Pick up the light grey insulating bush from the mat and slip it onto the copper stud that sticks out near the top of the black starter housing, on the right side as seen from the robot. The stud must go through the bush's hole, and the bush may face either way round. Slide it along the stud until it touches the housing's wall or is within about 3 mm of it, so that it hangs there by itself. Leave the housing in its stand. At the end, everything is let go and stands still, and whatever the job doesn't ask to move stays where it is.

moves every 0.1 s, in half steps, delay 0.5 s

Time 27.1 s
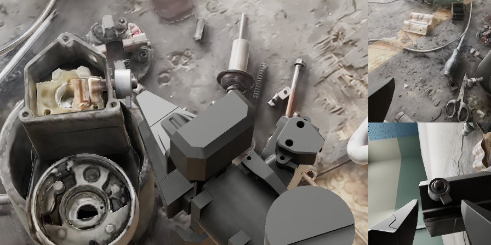C570 R492685327437513576499598482038 L420681307513566574599499484085

R505498493
R505498493
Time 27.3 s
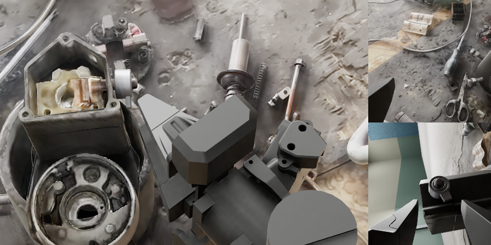C570 R492685326437513576499598482038 L420681307513566574599499484085

R504498491
R504500491
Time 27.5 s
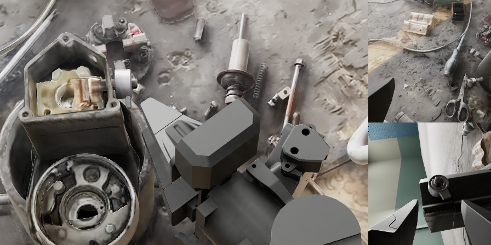C570 R492685325437513576499598482038 L420681307513566574599499484085

R501498495
hold
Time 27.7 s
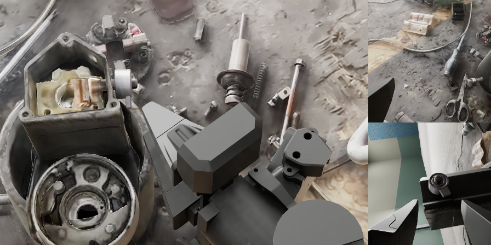C570 R493685324437513576499598482038 L420681307513566574599499484085

hold
hold
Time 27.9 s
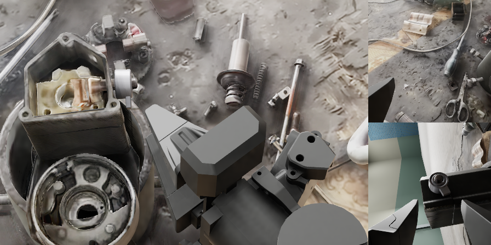C570 R493685323437513576499598482038 L420681307513566574599499484085

hold
hold
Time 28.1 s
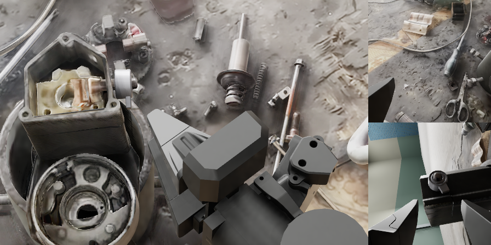C570 R494685323437513576499598482038 L420681307513566574599499484085

hold
hold
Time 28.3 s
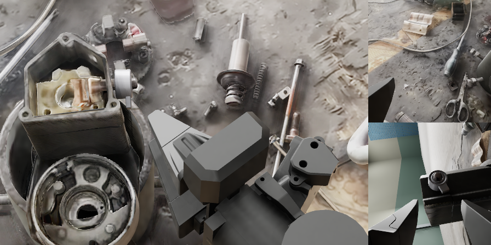C570 R494685323437513576499598482038 L420681307513566574599499484085

hold
hold
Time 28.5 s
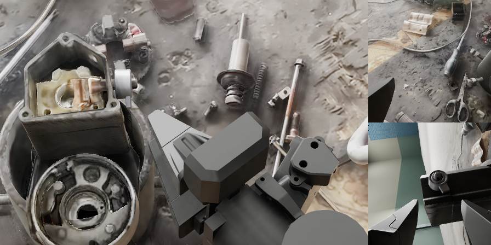C570 R494685323437513576499598482038 L420681307513566574599499484085

hold
hold
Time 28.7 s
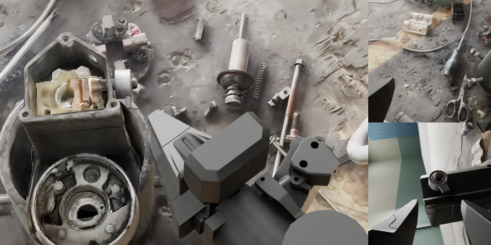C570 R494685323437513576499598482038 L420681307513566574599499484085

hold
hold
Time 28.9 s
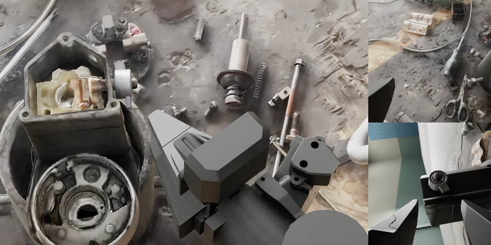C570 R494685323437513576499598482038 L420681307513566574599499484085

hold
hold
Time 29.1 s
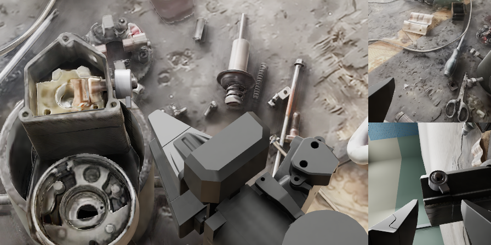C570 R494685323437513576499598482038 L420681307513566574599499484085

done
